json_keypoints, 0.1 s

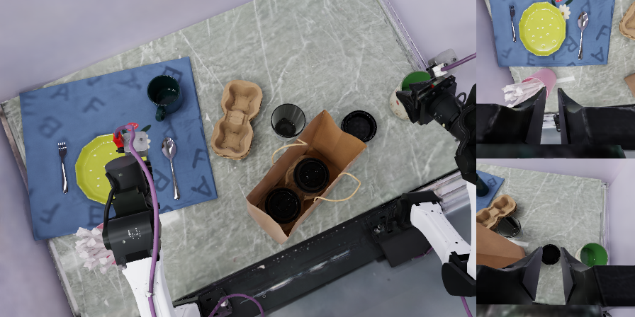R 246 -323 349, 89 12 -43, 14 -99 0, 30. L 292 277 322, 57 1 -82, -24 -95 -19, 20. Camera 66 139 1309, 20 -8 -98, -42 -91 -1
{"right": {"points": [138.7, -338.4, 400.8, 242.6, -298.6, 349.3, 249.5, -348.2, 349.2]}, "left": {"points": [223.0, 275.4, 420.2, 287.0, 258.0, 318.2, 296.8, 296.4, 325.7]}}

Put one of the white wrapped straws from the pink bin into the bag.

{"right": {"points": [138.7, -338.4, 400.9, 242.6, -298.4, 349.5, 249.6, -348.5, 349.4]}, "left": {"points": [222.7, 296.6, 400.5, 291.2, 287.4, 300.3, 298.8, 325.8, 310.2]}}
